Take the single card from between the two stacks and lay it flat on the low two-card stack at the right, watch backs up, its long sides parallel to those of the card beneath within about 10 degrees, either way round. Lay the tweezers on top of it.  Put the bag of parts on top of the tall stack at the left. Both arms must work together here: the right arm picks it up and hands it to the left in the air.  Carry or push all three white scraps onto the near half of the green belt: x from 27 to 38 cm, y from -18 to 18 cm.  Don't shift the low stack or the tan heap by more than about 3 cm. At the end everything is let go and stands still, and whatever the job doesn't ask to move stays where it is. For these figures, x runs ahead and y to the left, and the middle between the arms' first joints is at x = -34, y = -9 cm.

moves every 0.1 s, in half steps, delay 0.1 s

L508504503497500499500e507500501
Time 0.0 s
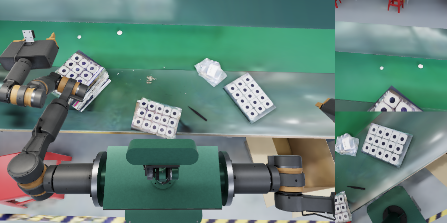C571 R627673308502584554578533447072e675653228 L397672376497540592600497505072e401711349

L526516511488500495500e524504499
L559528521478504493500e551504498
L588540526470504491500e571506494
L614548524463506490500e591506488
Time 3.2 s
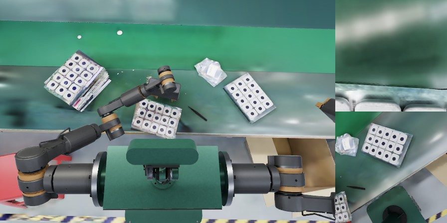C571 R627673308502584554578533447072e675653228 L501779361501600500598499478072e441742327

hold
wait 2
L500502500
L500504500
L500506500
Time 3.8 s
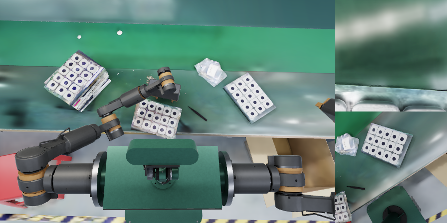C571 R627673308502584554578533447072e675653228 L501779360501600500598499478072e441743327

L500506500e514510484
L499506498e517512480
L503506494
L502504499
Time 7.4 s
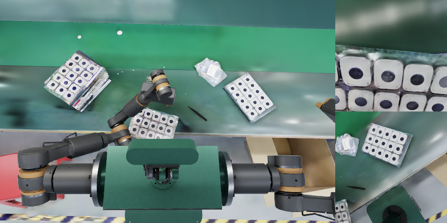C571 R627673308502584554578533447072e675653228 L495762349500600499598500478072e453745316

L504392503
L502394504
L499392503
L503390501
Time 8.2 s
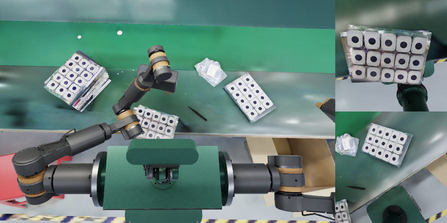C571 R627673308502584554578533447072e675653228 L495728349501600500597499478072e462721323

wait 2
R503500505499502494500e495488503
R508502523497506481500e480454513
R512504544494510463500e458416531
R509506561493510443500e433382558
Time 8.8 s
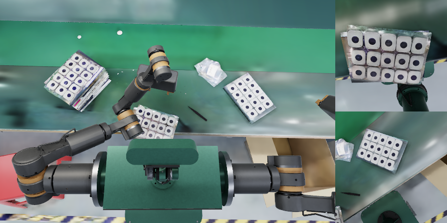C571 R628673312512584553579524444072e671646231 L495728349501600500598499478072e462721323

R495506577493502431500e412368587
R473514591492490425500e391368616
R445528599490476424500e375384645
R418546597486462430500e369414659
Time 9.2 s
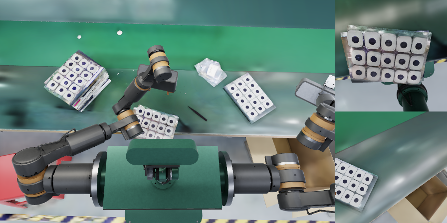C571 R625674330552568552581480445072e651621251 L495728349501600500598499478072e462721323

R392566588485450440500e363444662
R382586564484448452500e374476652
R387592539483450464500e388496631
R409580520483460477500e414508595
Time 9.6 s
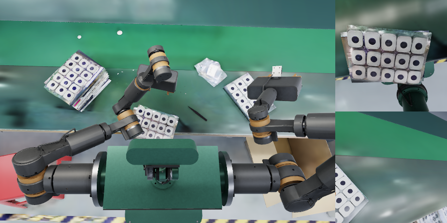C571 R602689348555551566579442479072e625609282 L495728349501600500598499478072e462721323

R445548506489476488500e449508554
R479520499495492496500e482504521
R497504499
hold
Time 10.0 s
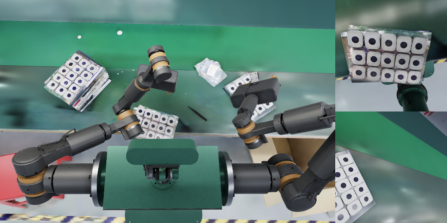C571 R592698349549551571576435494072e614610294 L495728349501600500598499478072e462721323

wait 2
R500502504501498497500e498502505
R499504512500496491500e492508520
R500508522499492485500e484514538
R496512531499486476500e476524553
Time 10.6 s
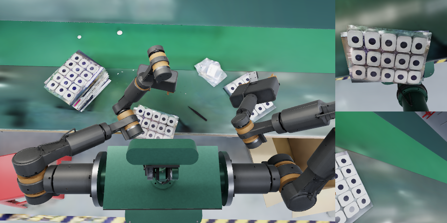C571 R592698351550548572573431496072e613612298 L495728349501600500598499478072e462721323

R491520539499482469500e466534572
R480528544500476466500e458546583
R468534546499472464500e455558587
R454544542501468463500e448572595
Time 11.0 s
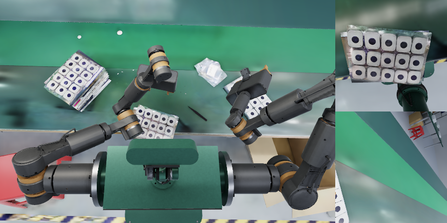C571 R589702360548535581554416505072e606620313 L495728349501600500598499478072e462721323

R438552537502462465500e444586595
R427560525501460468500e444596588
R413564510501456472500e442606580
R404568494502454478500e442614571
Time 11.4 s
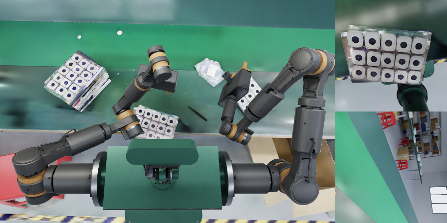C571 R574712368529522593528405514072e594639332 L495728349501600500598499478072e462721323

R404570476502454486500e443620559
R402568459503454492500e444622548
R406564445501458497500e444622536
R416554438499462503500e451612523
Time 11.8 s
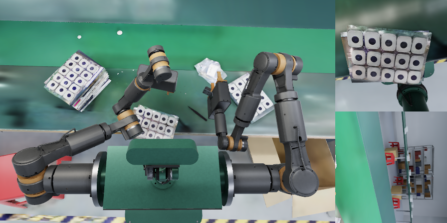C571 R552725362497517598513402518072e582663344 L495728349501600500598499478072e462721323

R425540435500466509500e457604513
R439532435498470510500e462594504
R452524439497476511500e468580499
R465514451498482510500e473562496
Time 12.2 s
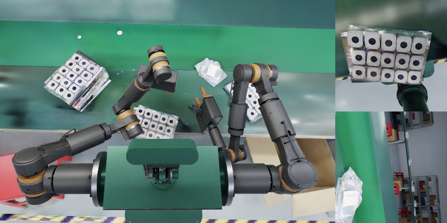C571 R537733348472516595515403521072e573684347 L495728349501600500598499478072e462721323

R476510463497488508500e479546495
R489508479497494504500e489526497
R496504493e497510499
hold
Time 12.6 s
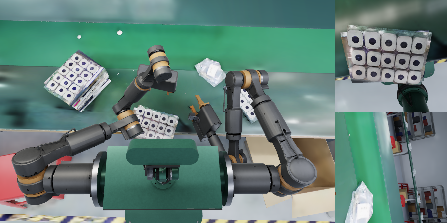C571 R533735342464516592517404523072e570693346 L495728349501600500598499478072e462721323

hold
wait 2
R494512497502496499500e497510499
R479546486504486495500e490540494
R461586469509474491500e482574487
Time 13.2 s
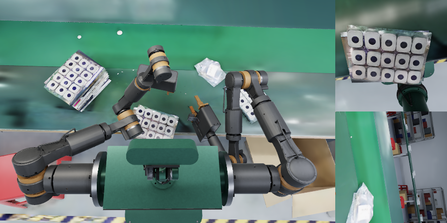C571 R531737341461515591516404523072e569697345 L495728349501600500598499478072e462721323

R447616442514460488500e474604475
R443626412519448490500e470614464
R446626384521440493500e468618451
R451614363521438496500e470610443
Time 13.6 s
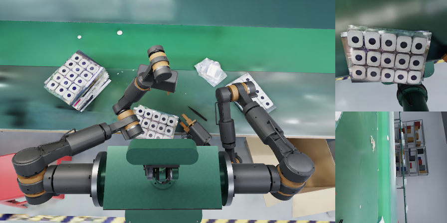C571 R520761326434508575502401513072e564717340 L495728349501600500598499478072e462721323

R465590365519442501500e477592444
R480562384515452503500e482568453
R491534426511472503500e490540469
R497512472503490501500e496516488
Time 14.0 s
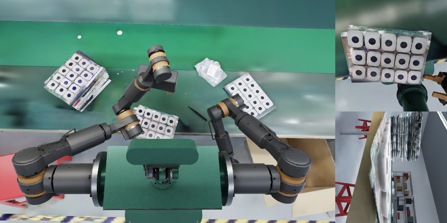C571 R513778300411500545500400500072e559734330 L495728349501600500598499478072e462721323

R500502496
hold
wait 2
R481502512e501490506
R443502539e503464523
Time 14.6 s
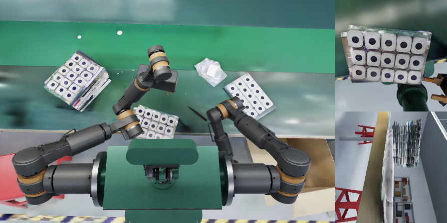C571 R512780298409500542500400500072e559735329 L495728349501600500598499478072e462721323

R420498562e504446534
R435492557e503454528
R472492528e501480511
R495498507
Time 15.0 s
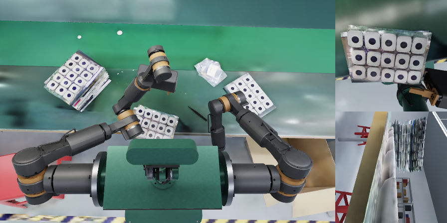C571 R499779307409500542500400500072e559727334 L495728349501600500598499478072e462721323

hold
hold
hold
R500500500500500500460
R500500500500500500460
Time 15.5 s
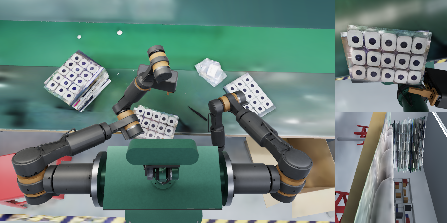C571 R498779308409500542500400500067e559727334 L495728349501600500598499478072e462721323

R500500500500500500460
R500500500500500500460
R500500500500500500461
R500500500500500500472
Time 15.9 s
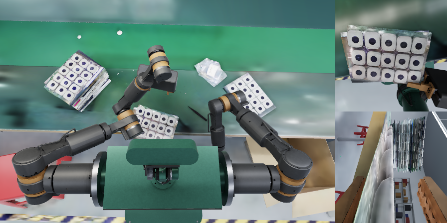C571 R498779308409500542500400500022e559727334 L495728349501600500598499478072e462721323

R500500500500500500484
R500500500500500500491
R500500500500500500491
R500500500500500500491
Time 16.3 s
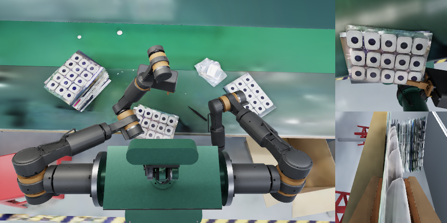C571 R498779308409500542500400500010e559725334 L495728349501600500598499478072e462721323

R506460503
R514420509
R523412517
R533416521
R536414526
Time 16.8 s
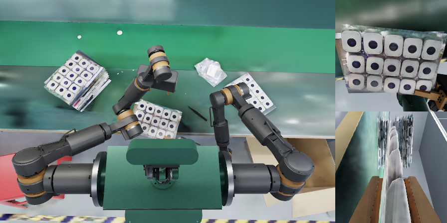C571 R502764310409500542500400500011e559714338 L495728349501600500598499478072e462721323

R537418528
R539416527
R538416525
R519454515
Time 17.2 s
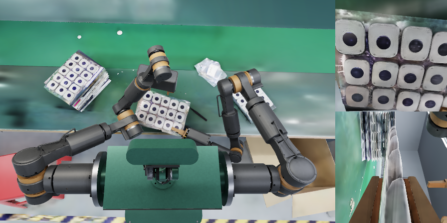C571 R511746315409500541500400500011e563697342 L495728349501600500598499478072e462721323

R505490506
hold
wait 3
R505502504500502500491e506504503
R519506519500506500491e526506511
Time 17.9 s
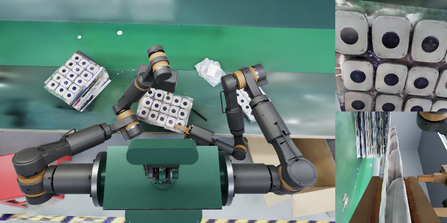C571 R512742317409500542500400500011e566691344 L495728349501600500598499478072e462721323

R539514540498512496491e553508520
R561520556497518495491e578510524
R580524567497524495491e600514527
R599530572495528494491e620514523
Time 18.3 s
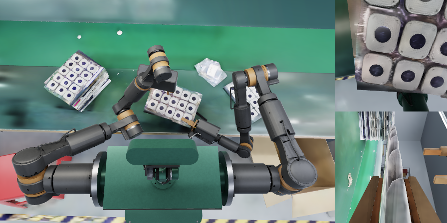C571 R523745326414503551498400501011e578693347 L495728349501600500598499478072e462721323

R617530572495530494491e636512514
R631532565495532491491e647510504
R642532556494534489491e655510489
R650532546493536490491e659506476
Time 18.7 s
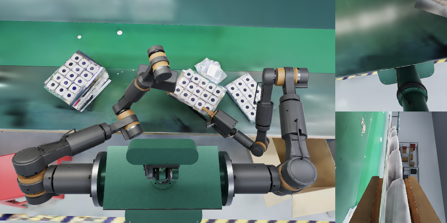C571 R548751341428510569493400507011e607696349 L495728349501600500598499478072e462721323

R649528530494534492491e651506461
R646526516495532491491e640502449
R638522505495530491491e628498442
R623518494494528492491e612496437
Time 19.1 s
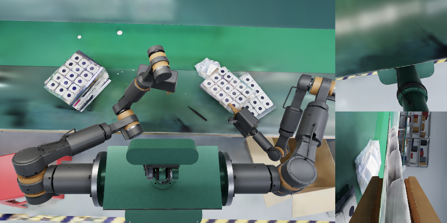C571 R579757346447517583489401513010e638696341 L495728349501600500598499478072e462721323

R609512488495526494491e596494438
R589510485497520495491e575496445
R565508486498516496491e552496457
R537504492498510496491e530498475
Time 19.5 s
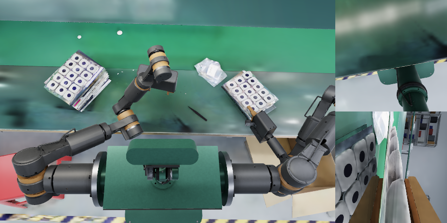C571 R601760344463521590488402518010e657695330 L495728349501600500598499478072e462721323

R512502498e511496490
hold
hold
hold
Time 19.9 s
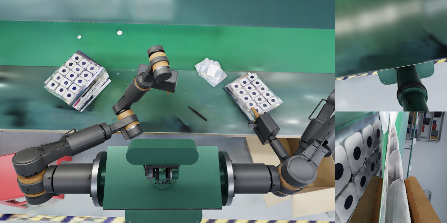C571 R604761343466523591487403520010e660695327 L495728349501600500598499478072e462721323

hold
R500512500
R500524500
R499528498
R499518498
R499512498485500497514
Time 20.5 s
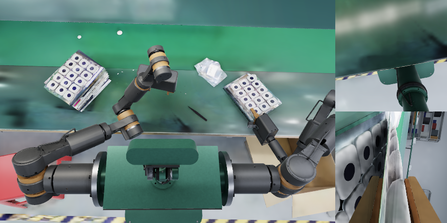C571 R604765343466523591487403519010e660697327 L495728349501600500598499478072e462721323

R500510500471500492514
R501506502469502492517
R500500504470502491509
R500500504470500491512
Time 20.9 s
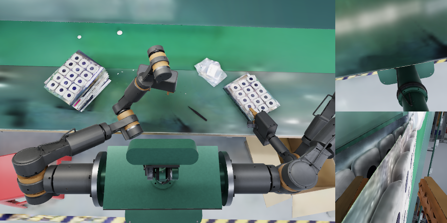C571 R604768343468543584482410539031e658683327 L495728349501600500598499478072e462721323

R499500507470502491509
R497498508470502491508
R497500506470500491505
R503496496486500494500
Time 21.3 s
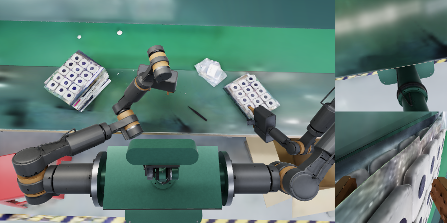C571 R604770343473565571477424561045e651660325 L495728349501600500598499478072e462721323

R510496484
R512500476
R511502474
R507502483
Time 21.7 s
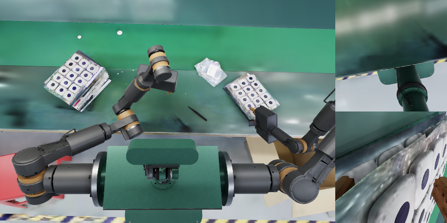C571 R605769340474568569475426563046e649655323 L495728349501600500598499478072e462721323

R508502485
R510500477
R511500474
R513502473
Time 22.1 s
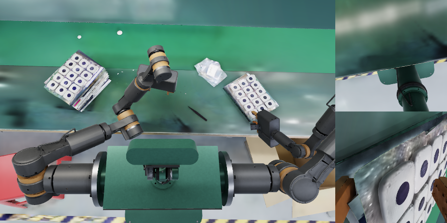C571 R607769335474568569475426563046e652656322 L495728349501600500598499478072e462721323

R508502485
R505464488484500495500
R504426487469500489500
R506422537472498485500
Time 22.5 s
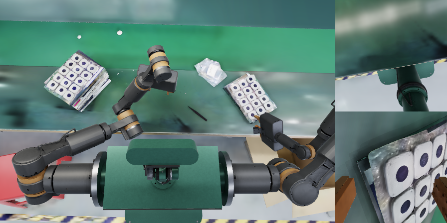C571 R609765330476576561475435571046e646645317 L495728349501600500598499478072e462721323

R505452552490496489500
R499458559491494491500
R501474540486500494500
R502476535503498492500
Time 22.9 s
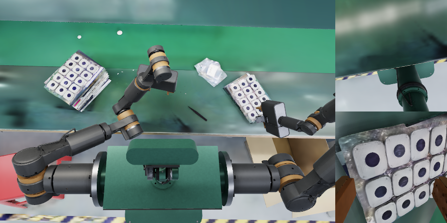C571 R609755338480585548470448580046e622617300 L495728349501600500598499478072e462721323

R500496504
hold
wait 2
R501502506498502501500e499500503
R506506520496510497500e488502511
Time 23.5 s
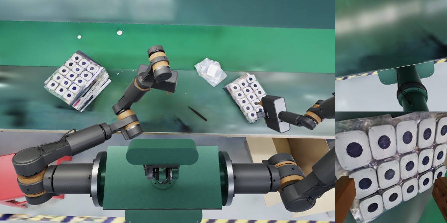C571 R609754341482586548469448580046e619615297 L495728349501600500598499478072e462721323

R509512538494520492500e468504526
R504520550492526493500e452510541
R489524560490532494500e441516551
R469530561488540495500e431520554
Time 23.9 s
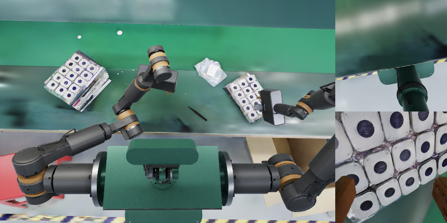C571 R611756350494589546482454587046e612617303 L495728349501600500598499478072e462721323

R438536558488542499500e424528558
R407544542485544506500e419534556
R378552521481548512500e419542556
R355554499480548513500e419544549
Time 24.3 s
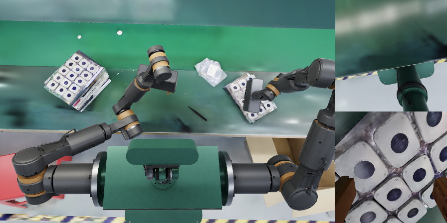C571 R595765360507593535516464592046e596623315 L495728349501600500598499478072e462721323

R340554471476544515500e420546542
R339550447473542517500e433546535
R346540434472536515500e442542528
R367528432472530512500e452536521
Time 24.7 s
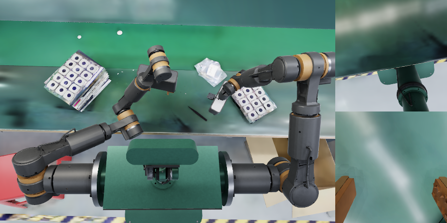C571 R562776352505599514551485585046e581632323 L495728349501600500598499478072e462721323

R400518442480522508500e466528513
R440510464488512506500e480516508
R478504489e493506504
hold
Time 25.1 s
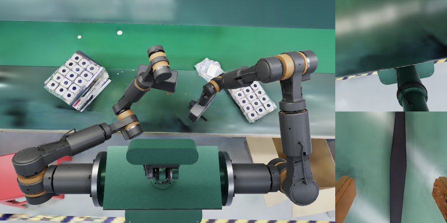C571 R543779342499600501562500578046e574637326 L495728349501600500598499478072e462721323

hold
hold
hold
R500502500500502500486
R501502502500502500486
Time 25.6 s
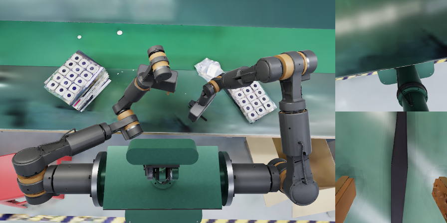C571 R543779342499600500563500578043e574637326 L495728349501600500598499478072e462721323

R503504501499502498493
R503504501
R501504502500502500500
R501504502
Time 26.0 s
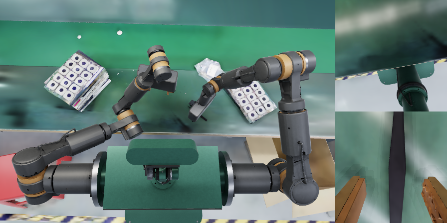C571 R543780342500600500563500577033e574637326 L495728349501600500598499478072e462721323

R503506501
R501506502
R500504500
R500504500
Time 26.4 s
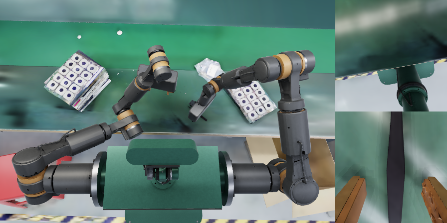C571 R543781342500600500564500577033e574638327 L495728349501600500598499478072e462721323

R500506500
R500506500
R500504500
R500504500
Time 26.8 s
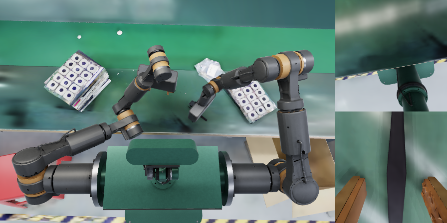C571 R543782342500600500564500577033e573639327 L495728349501600500598499478072e462721323

R501506502
R500500500
R500500500
R500500500
R501498502
R502498499
R500498500
R501498502500500500467
R501500502500500500467
R500500500500500500477
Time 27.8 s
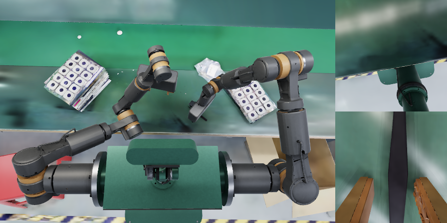C571 R543782342500600500564500577018e573639327 L495728349501600500598499478072e462721323

R500500500500500500488
R500500500500500500492
R500500500500500500492
R500500500500500500492
R500466500
R500430500
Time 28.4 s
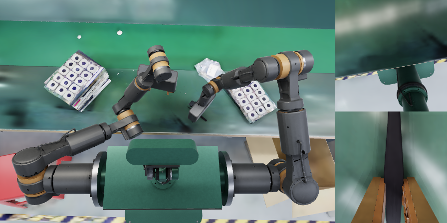C571 R544780342500600500564500577009e574638326 L495728349501600500598499478072e462721323

R497416504
R498418505
R499454503
R499490503
